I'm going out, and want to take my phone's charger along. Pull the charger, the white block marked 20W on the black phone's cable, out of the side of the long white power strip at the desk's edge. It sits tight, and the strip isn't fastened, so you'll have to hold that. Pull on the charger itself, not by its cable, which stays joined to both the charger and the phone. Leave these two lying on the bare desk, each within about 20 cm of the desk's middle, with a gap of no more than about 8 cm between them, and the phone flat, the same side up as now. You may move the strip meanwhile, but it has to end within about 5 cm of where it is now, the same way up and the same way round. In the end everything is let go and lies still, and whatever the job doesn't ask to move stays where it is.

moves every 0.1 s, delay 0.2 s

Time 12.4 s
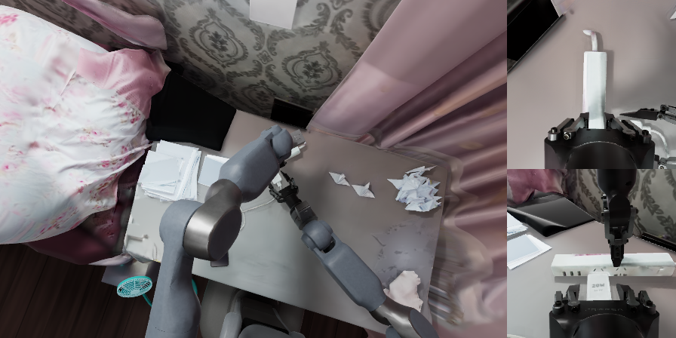C580 R520753290459551576588501547049e607693165 L523750304509600505545500411023e474617244

R500501499500500500465
R500501499500500500465
R500501499500500500465
hold
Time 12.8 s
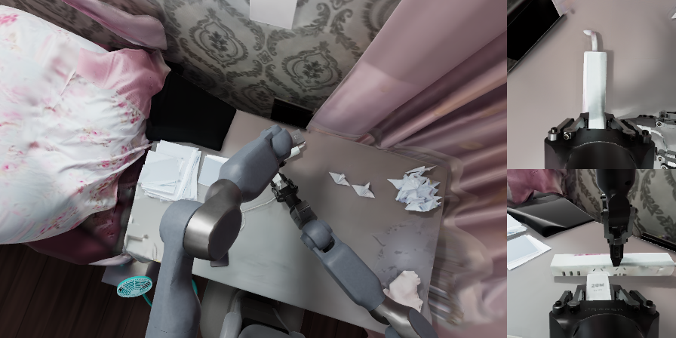C580 R520753290460551576588501547037e607693165 L523750304509600505545500411023e474617244

hold
R504500492
R507500487
R506500486 L498500501
R504500488 L494499505
R503500489 L493499508
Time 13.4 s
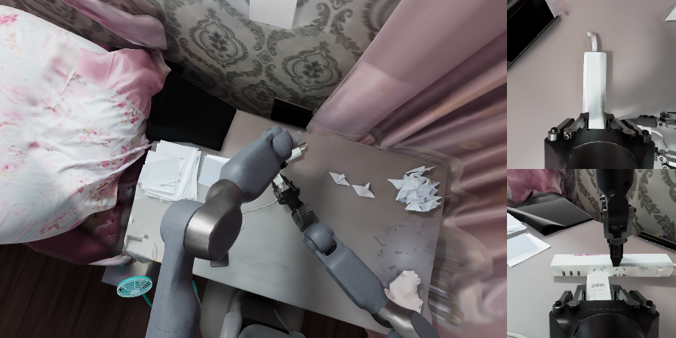C580 R522753287460551576589500546037e609692162 L525751302511599502545497411023e474618244

R502499492 L494499506
R502498494
R502498495
R502498495
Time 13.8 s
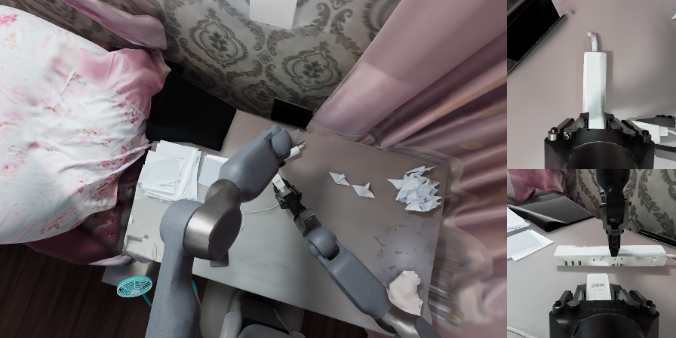C580 R524754283460551576588500547037e611692160 L523751304509599505545500411023e474618245

R502498495
R502498497e500503494
Re498503496 Le505498499
Le505498499
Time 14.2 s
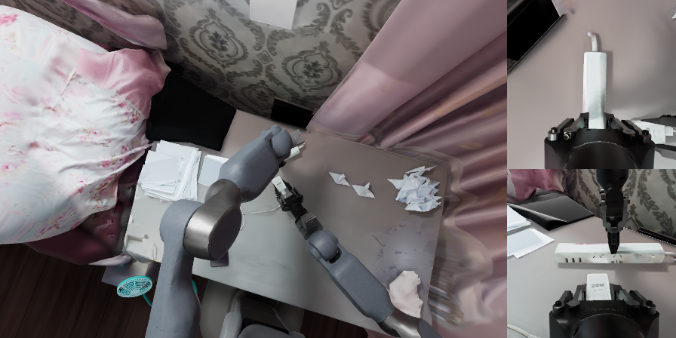C580 R525754281460551576588500547037e612692158 L523751304509599505545500411023e474617244

R498498501
R498498501
hold
hold
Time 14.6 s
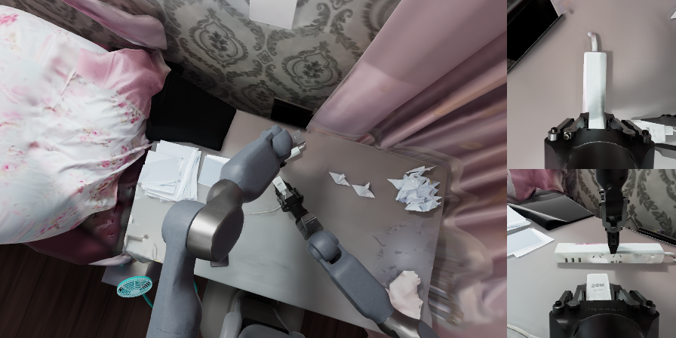C580 R525753281460551576588500547037e612692157 L523751304509600504545500411023e475617244

hold
hold
hold
hold
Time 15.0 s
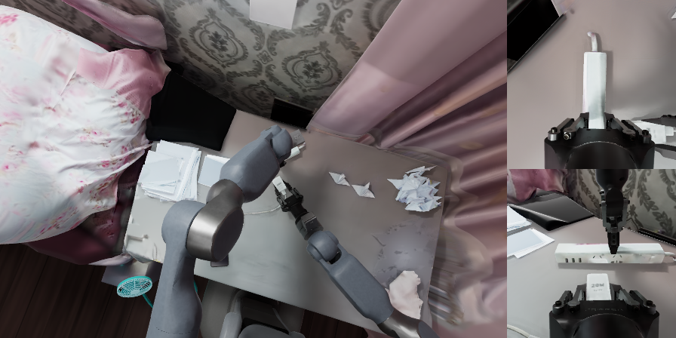C580 R525753281460551576588500547037e612692157 L523751304509599504545500411023e475616244

R500493499 L500489502
R500487499 L500478505500502500490
R501487497500495500490 L500480515503510500490
R501492495500491500490 L498491522505516501490
R504498494500488499490 L498500524505518501490
R503501492500486499490 L499501525506518500490e500515503
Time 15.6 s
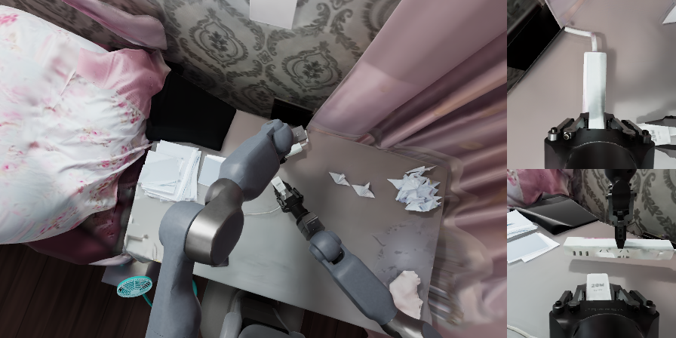C580 R524749280454551573585501553037e615689158 L523744309510599506533503406023e475615244

R506503493500485499490 L499501527506518501490e496517504
R506503493500486499490 L500500526505517500490
R506503493500486499490e505491505 L501500528505518500490
R505504492500486499490e503493506 L499500528506518500490
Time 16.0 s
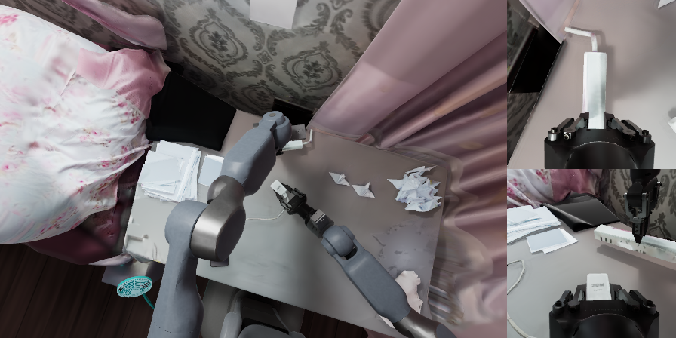C580 R523748276441551562573501568037e619684159 L523744317511599510509509401023e476619244

R506504495500487499490 L499501527506517500490e496522503
R506505497501488499490 L498501523505515501490e494522503
R506505499500492499490 L500501517504510499490
R504508499500496500490 L500505511503505499490
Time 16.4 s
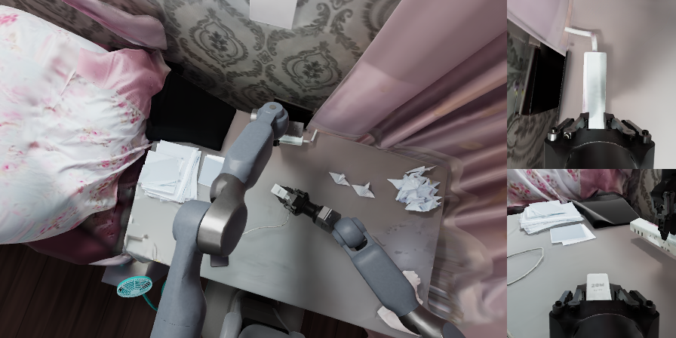C580 R524749272428551548555500583037e620681163 L524745327514598514480517403023e477627245

R502508500 L498509506
R502510498 L498511503
R501509498 L499508503500501501490
R501507498 L499504503
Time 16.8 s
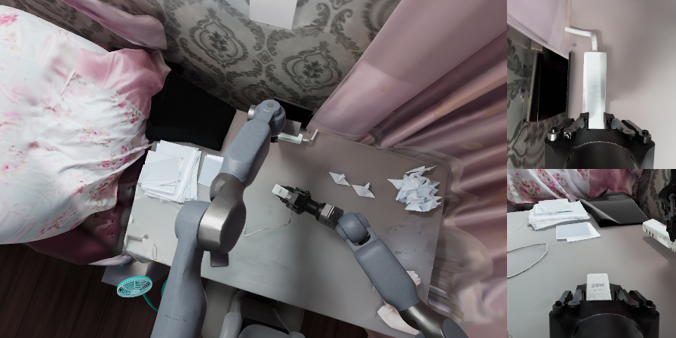C580 R525751272427551545553500585037e620680164 L524747330516597516476519405023e476632245

R501506498 L499504504e494510501
R501507498 L499506503501501500490e493510501
R501508498 L501507501
R501506498 L498505502
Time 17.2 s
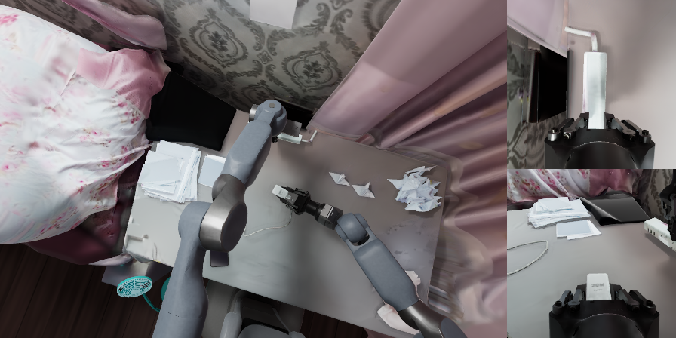C580 R525752272427551545553500585037e619681164 L524749331515598516474519405023e477635245

R501505499 L498503503
R501504499 L499502502500500500532
R501503499 L500502500500500500532
R501503499 L500501500501500500529
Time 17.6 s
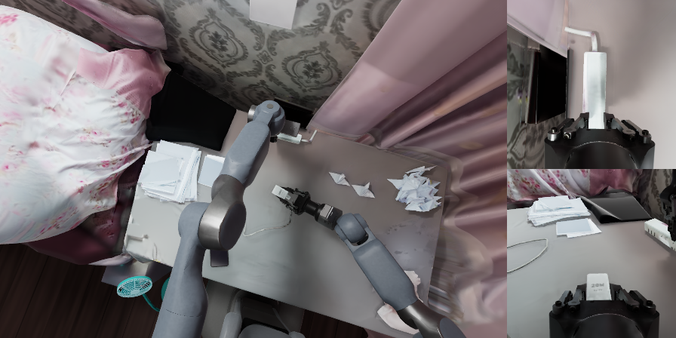C580 R525753272427551545553500585037e619681164 L524750331515598516474519405025e476637245

R501503499 L499503499500500500511
R501502499 L498503499
R501502499 L498503500
R501502499 L500502499
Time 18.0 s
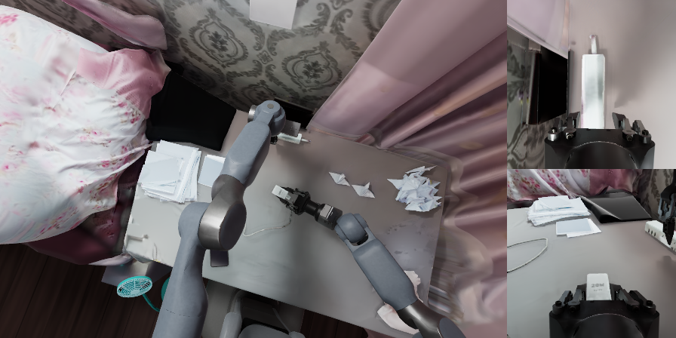C580 R525753272427551545553500585037e619681164 L524750332515597516474520405054e476637245

R500502499 L501501499
R500502499 L500500499
hold
hold
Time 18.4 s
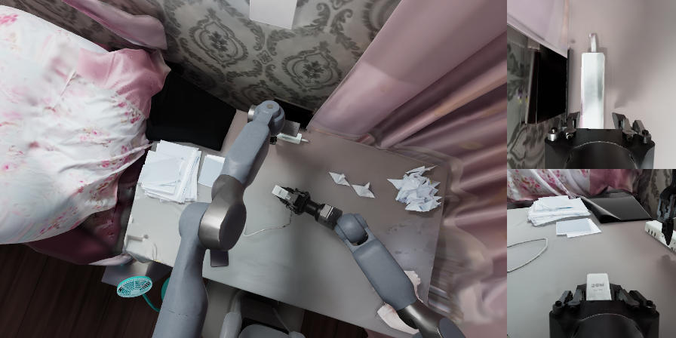C580 R525753272427551545553500585037e619681164 L524750331516597516474520405054e476638245

L499499502
L500499502
hold
L500501498
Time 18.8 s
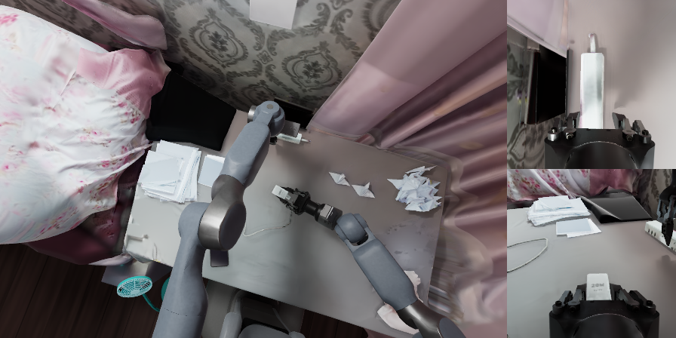C580 R525753272427551545553500585037e619681164 L524750332516597517474520405054e476638245

L500502498
hold
hold
hold
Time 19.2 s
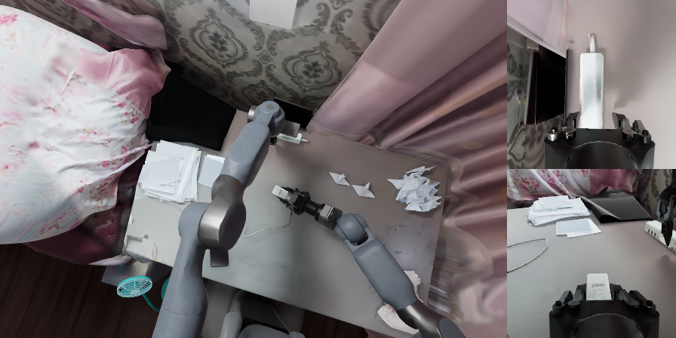C580 R525754272427551545553500585037e619681164 L524750331516597516474520405054e476637245

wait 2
L498487498
L496474495
L488464489500496500500
L481465479499492499500
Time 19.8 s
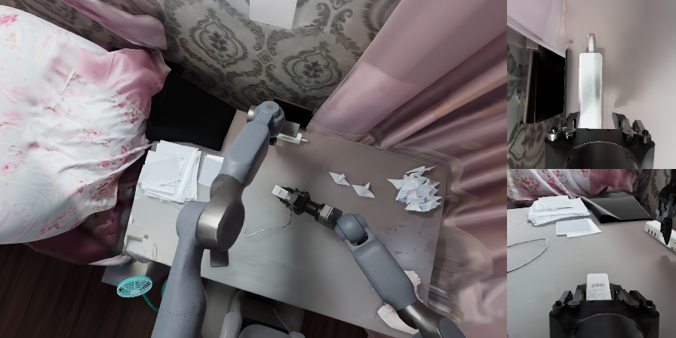C580 R525754272427551545553500585037e619681164 L523748331515598516474520405054e474634245

L476479470497489499510e452461500
L476489468497488499510e452476499
L481496469497489498508
L481494471498489499509
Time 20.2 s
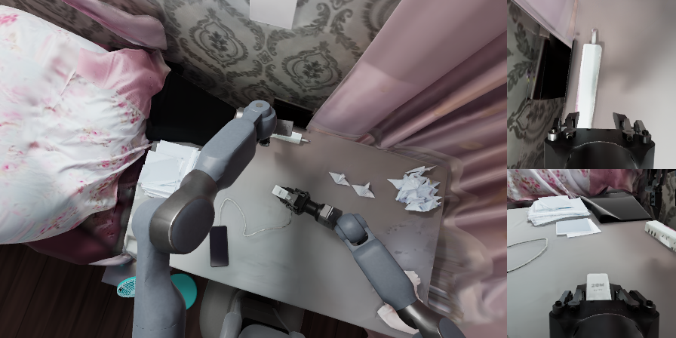C580 R525754272427551545553500585037e619681164 L512736324513597518490519402061e458615246

L478493473498487499507
L478493474498488499505
L478493473498488499508
L478493472498487499507e476480490
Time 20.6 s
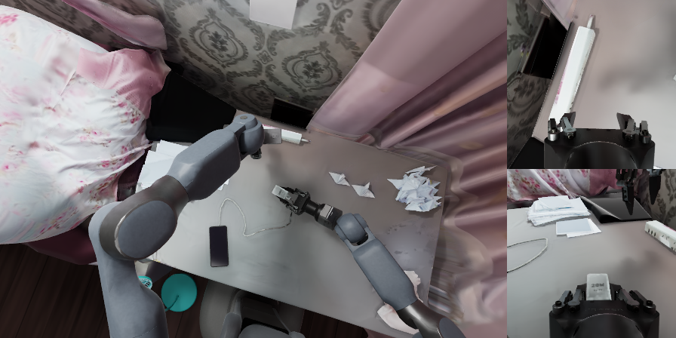C580 R525754272427551545553500585037e619681164 L502733314511598518508517402069e444609244

L479494473498489499505e482479489
L478494473498489499508
L476495471498487499507
L480496472498488499505e481486488
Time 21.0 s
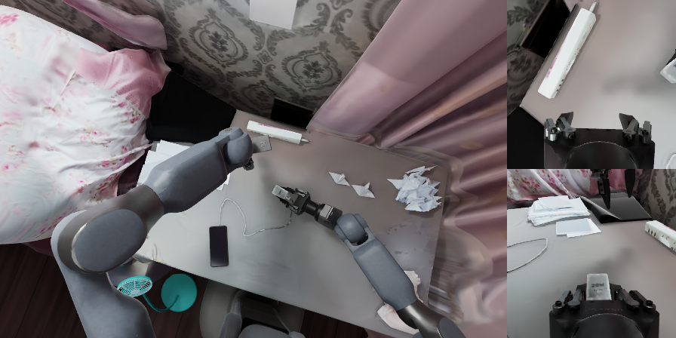C580 R525754272427551545553500585037e619681164 L495731306510598518524515404076e436603240

L485496470498488499508e486484488
L482496469499487500507
L482498469498489500506
L484500467497488499505e488486488
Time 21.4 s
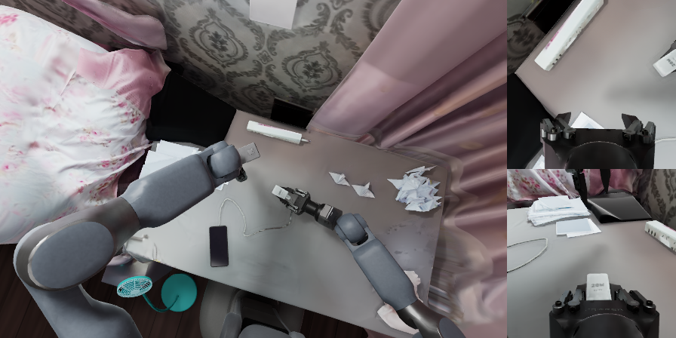C580 R525754272427551545553500585037e619681164 L485729294507598518545513412087e426598235

L485499467498485499500e489485488
L488499474499489499500
L490501472498489499500
L488501468498485499500e497485490
